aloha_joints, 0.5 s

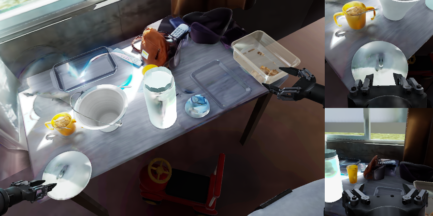R joints -97 61 72 135 40 -35 -28, 419 -331 249, 93 25 -26, 26 -96 2, 90. L joints 41 -16 -9 -77 -29 34 63, 501 463 84, 35 -41 -84, -67 -74 9, 47. Camera 95 171 857, 53 -19 -83, -44 -89 -8
[0.713, -0.276, -0.153, -1.339, -0.506, 0.588, 1.095, 0.52, -1.693, 1.068, 1.248, 2.348, 0.693, -0.617, -0.480, 1.00]

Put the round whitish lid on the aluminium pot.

[0.508, -0.325, -0.009, -1.356, -0.342, 0.656, 1.155, 0.53, -1.693, 1.068, 1.248, 2.348, 0.693, -0.617, -0.480, 1.00]
